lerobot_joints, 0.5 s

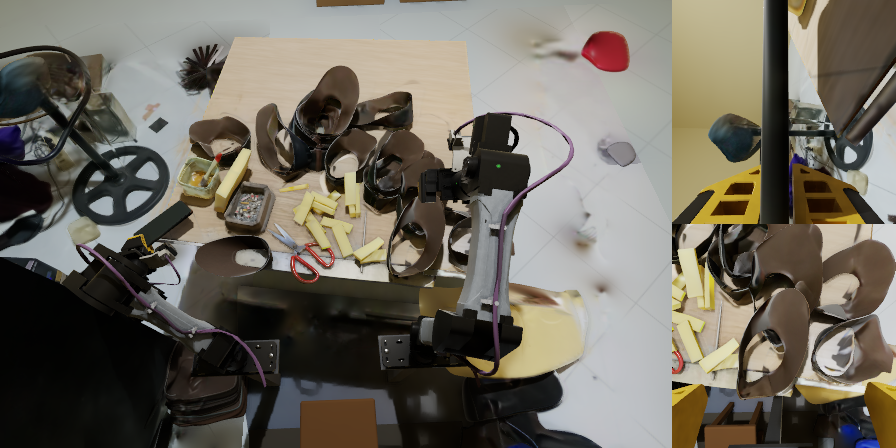R joints -13 77 97 -83 -6 -10, 276 -274 297, 46 1 -89, -2 -100 -2, 93. L joints 59 122 34 70 50 94, 316 507 40, 97 12 -20, -17 -19 -97, 9. Camera -145 -29 963, 47 0 -88, -4 -100 -2
{"right_j1.pos": -12.8, "right_j2.pos": 77.5, "right_j3.pos": 97.2, "right_j4.pos": -83.2, "right_j5.pos": -6.0, "right_j6.pos": -10.2, "right_grip.pos": 100, "left_j1.pos": 58.8, "left_j2.pos": 121.9, "left_j3.pos": 34.2, "left_j4.pos": 69.7, "left_j5.pos": 50.0, "left_j6.pos": 94.3, "left_grip.pos": 10}

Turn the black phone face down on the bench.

{"right_j1.pos": -12.8, "right_j2.pos": 77.5, "right_j3.pos": 97.2, "right_j4.pos": -83.2, "right_j5.pos": -6.0, "right_j6.pos": -10.2, "right_grip.pos": 100, "left_j1.pos": 59.0, "left_j2.pos": 128.4, "left_j3.pos": 35.9, "left_j4.pos": 78.4, "left_j5.pos": 50.1, "left_j6.pos": 99.7, "left_grip.pos": 0}
